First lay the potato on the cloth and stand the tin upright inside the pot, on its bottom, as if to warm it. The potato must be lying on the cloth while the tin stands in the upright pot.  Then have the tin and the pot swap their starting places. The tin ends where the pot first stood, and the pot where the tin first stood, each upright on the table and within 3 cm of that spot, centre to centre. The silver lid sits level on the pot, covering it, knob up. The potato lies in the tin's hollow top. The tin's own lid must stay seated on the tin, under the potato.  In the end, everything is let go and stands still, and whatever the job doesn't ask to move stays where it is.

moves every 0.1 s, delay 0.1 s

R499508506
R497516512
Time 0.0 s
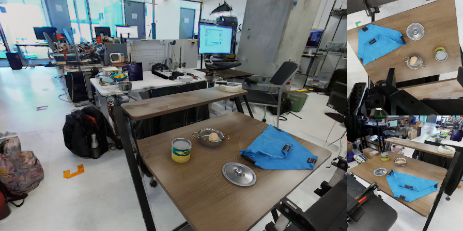C525 R556471322504598520405509472083e633400219

R495531522500501500500
R494543531499502500500
R494556541499504500500
R493565548498505500500
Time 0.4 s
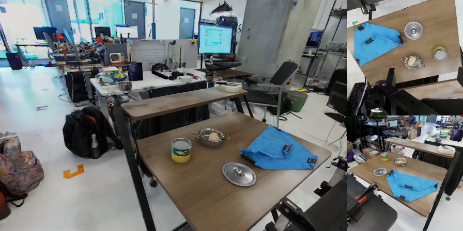C525 R553479327502598519404508472083e630398225

R491571553498507500467
R489575555497507500467
R487575556497508500469
R485574557496508500479
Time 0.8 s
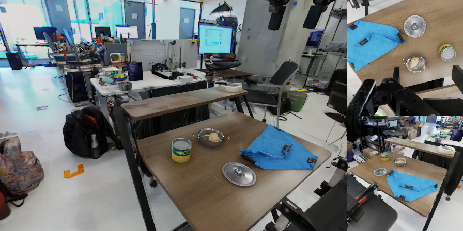C525 R552500341502599516403506477066e621396242

R483572558496509501489
R482571560496509501500
R482572561496510501500
R482573562496510501500
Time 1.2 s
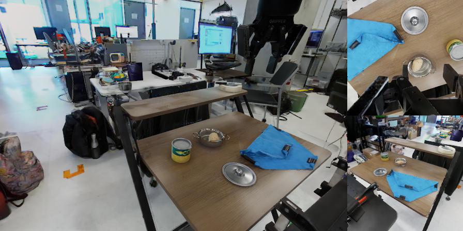C525 R549521355503599512401504484050e612400266

R482574562496510501500
R483575562497510501500
R483576561497509501500
R484577560497509501500
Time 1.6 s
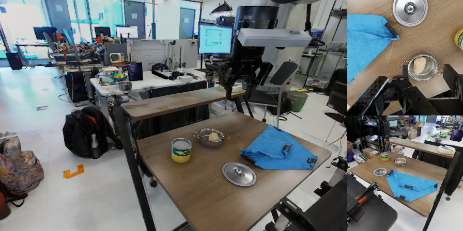C525 R545543370502600506400502493050e605412289

R484579557498508501500
R485580554498508501500
R487574544499508500500
R488568536499507500500
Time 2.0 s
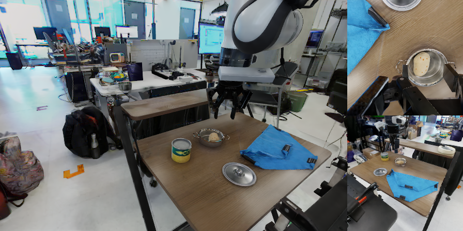C525 R542566383500600501400500501050e599430306

R490552526499506500500
R492539519500506500500
R494521514501504500500
R495508510501503499500
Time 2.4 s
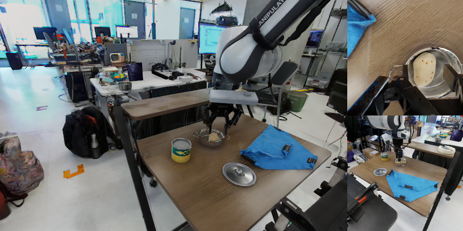C525 R541583389499600499400499506050e596444314

R497500508
R498497506
R500497504
R501498503
